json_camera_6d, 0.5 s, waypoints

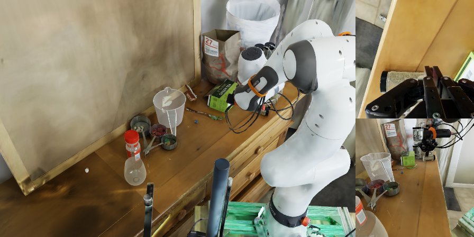R 289 -47 1496, 11 50 86, -92 -27 28, 8. Camera 1091, 0 -71 -71
{"arm": {"position": [0.289, -0.047, 1.496], "rotation": [-0.371, 0.825, -0.426, -0.922, -0.271, 0.278], "gripper": 0.008}}

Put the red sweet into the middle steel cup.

{"arm": {"position": [0.093, -0.044, 1.397], "rotation": [-0.467, 0.777, -0.422, -0.880, -0.361, 0.309], "gripper": 0.000}}
